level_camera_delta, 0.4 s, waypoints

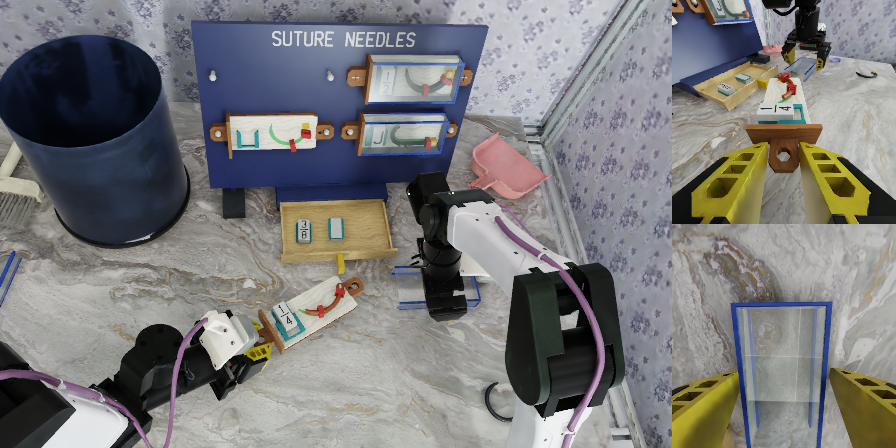R 268 818 379, 24 97 1, 8 -1 -100, 85. L -32 785 261, 78 34 52, 55 -1 -83, 28. Camera 841, 9 85 51, 99 -11 0

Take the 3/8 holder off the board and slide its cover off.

R498451496499499500499 L500500500500500500486
